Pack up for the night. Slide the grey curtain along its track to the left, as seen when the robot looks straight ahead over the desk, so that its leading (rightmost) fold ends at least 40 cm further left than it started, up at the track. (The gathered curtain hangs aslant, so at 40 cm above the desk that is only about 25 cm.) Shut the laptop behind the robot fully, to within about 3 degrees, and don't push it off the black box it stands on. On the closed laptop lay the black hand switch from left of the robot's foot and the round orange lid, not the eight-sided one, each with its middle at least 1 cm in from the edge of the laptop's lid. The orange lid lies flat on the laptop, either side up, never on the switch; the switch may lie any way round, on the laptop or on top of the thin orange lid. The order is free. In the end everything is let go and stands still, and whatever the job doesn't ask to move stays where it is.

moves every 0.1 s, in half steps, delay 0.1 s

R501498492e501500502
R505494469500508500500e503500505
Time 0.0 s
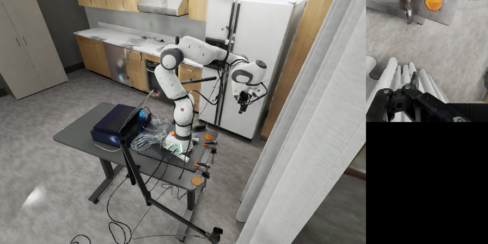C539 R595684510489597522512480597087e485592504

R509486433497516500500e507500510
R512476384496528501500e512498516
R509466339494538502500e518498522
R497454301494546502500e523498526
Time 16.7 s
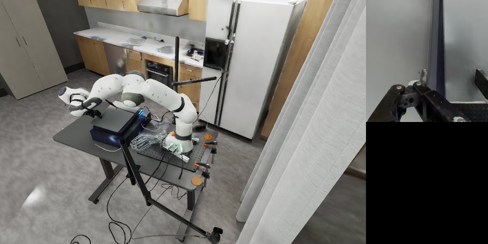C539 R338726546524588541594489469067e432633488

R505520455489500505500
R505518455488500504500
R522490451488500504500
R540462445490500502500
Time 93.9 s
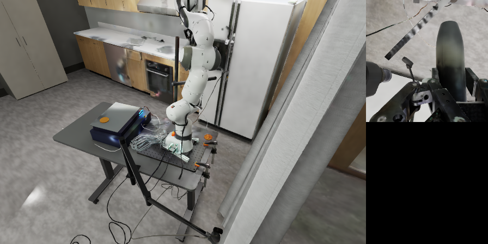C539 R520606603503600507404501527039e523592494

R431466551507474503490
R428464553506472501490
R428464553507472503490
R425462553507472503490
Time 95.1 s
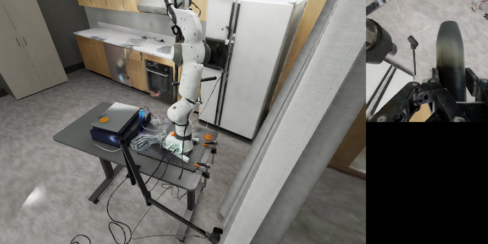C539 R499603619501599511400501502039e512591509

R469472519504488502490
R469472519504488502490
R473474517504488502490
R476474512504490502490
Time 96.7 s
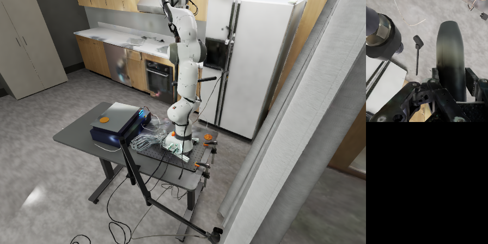C539 R494600623500599514400501495039e507591513

hold
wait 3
R474514494497492500490
R446526486496484498490
R446528486496484498490
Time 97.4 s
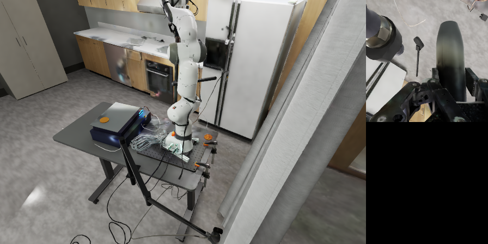C539 R493600623499599513400500494039e507591513

R431536482493480497490
R426542479493478497490
R418548477493476497490
R432540480496480498490
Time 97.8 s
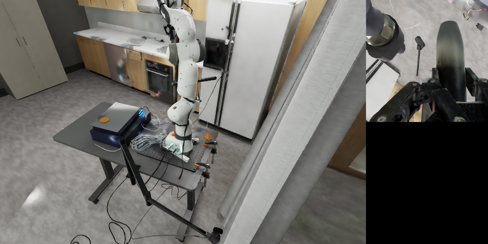C539 R482605620500600509401501483039e506591513

R429540479496478498490
R427540480496476498490
R417544480496474498490
R431538485497480500490
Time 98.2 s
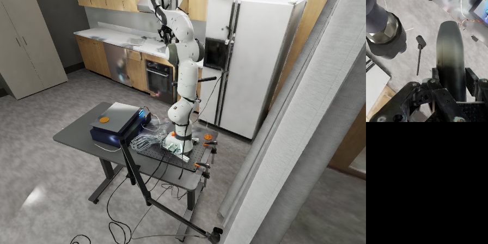C539 R473609617501600505403502474039e504591513

R426540486497478500490
R421542485497478500490
R411546482496474501490
R426538486497480500490
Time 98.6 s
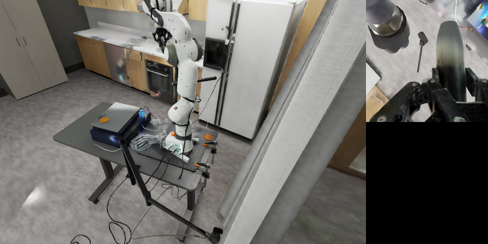C539 R463614615501600502407502464039e502591513

R425540484497478500490
R422540484497476500490
R413544481497474500490
R428536485497480500490
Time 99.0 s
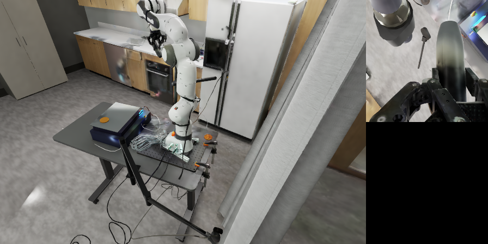C539 R453619612502600498411501454039e499592514

R427540483497480500490
R423542481497478500490
R416546478496474498490
R430538481497480500490
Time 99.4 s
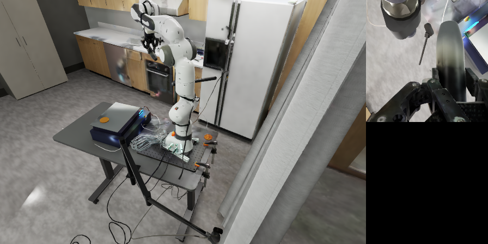C539 R442625610504600495417500445039e495592516

R429544479496480498490
R428546477496478498490
R420552473496476498490
R433542478497480500490
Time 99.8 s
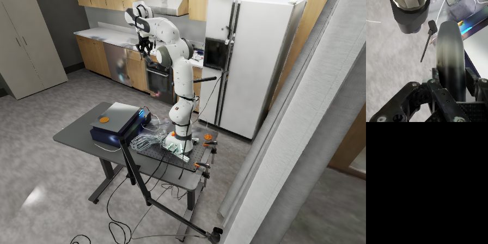C539 R433631607506599491423499436039e490594517

R434548476496480498490
R436552472494478499490
R430558466494476499490
R442548473496482498490e470506489
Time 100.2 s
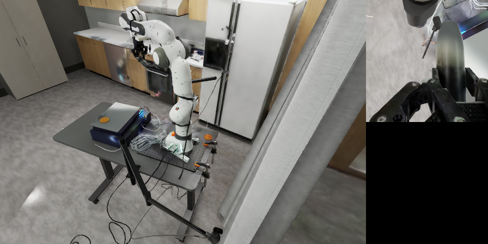C539 R424638604509599488430497429039e485595519

R441552468496482498490e468506489
R443556467496482498490
R437566463493480497490
R453556472496484498490
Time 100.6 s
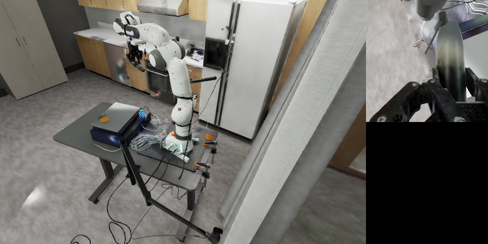C539 R415645599512598485437496423039e479597519

R456562472495484496490
R457566469493482497490
R451572461490480497490
R459560466493484497490
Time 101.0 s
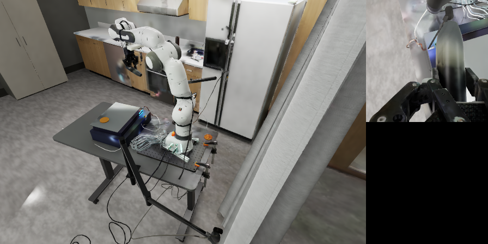C539 R408654596516597482444494418039e474599519

R459564463495484496490
R460568460495484496490
R458574454492484496490
R465562461493486497490
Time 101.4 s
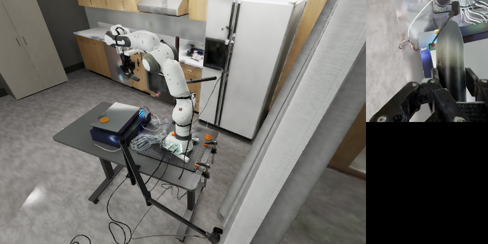C539 R403663591520596479450491414039e469601519

R464564459493486497490
R463568458493484497490e469512483
R459574453492484496490e463516482
R467562460495486496490
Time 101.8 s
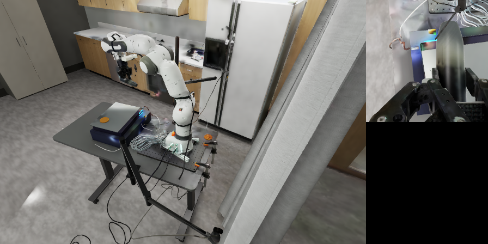C539 R397673586524594475456488411039e464604520

R468566461495486496490
R468568461495486496490
R465574456492484496490
R470560465495486496490
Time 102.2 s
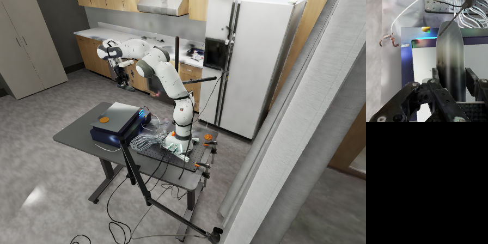C539 R392683581529592473463485409039e458607519

R467564460495486496490
R462564460495484496490
R456570455492484496490e452538485
R463554465495486496490e457534484
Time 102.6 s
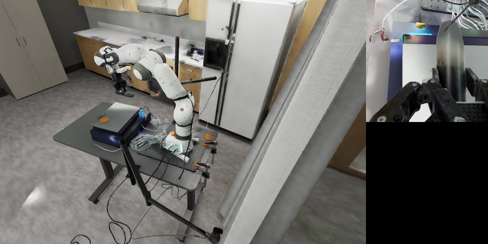C539 R388693576533590471469481407039e453611519

R463560468497486495490
R467564470498486494490
R467564470497486495490
R474576477498490497490
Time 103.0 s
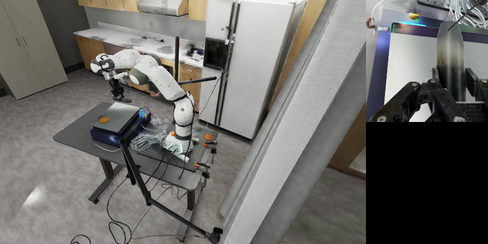C539 R383703571537588469475477406039e446617518

R477584482499492498490
R485564489e474528487
R490560492e477524484
R494558495
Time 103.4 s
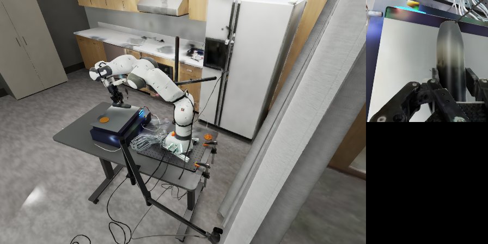C539 R381715569540586468478475406039e441623518

R495552496
R498548494
R501530492
R503514490
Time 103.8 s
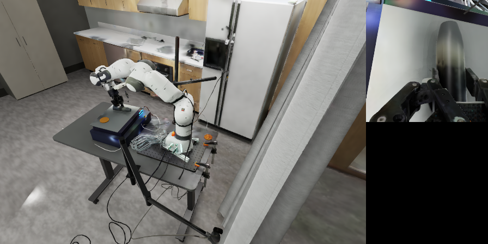C539 R380723569540586469479475405039e439627517

R503500490504500499530
R503498490504502499530
R503498490504502499530
R503498490503502500522
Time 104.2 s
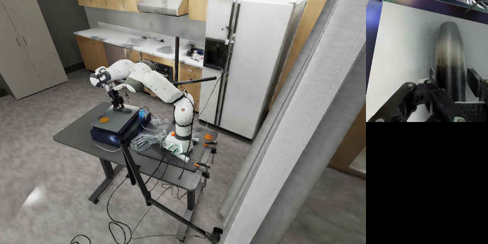C539 R380724569540586469479476405051e438627517

R503500490503502500513
R506500491
R505496494
R505496497
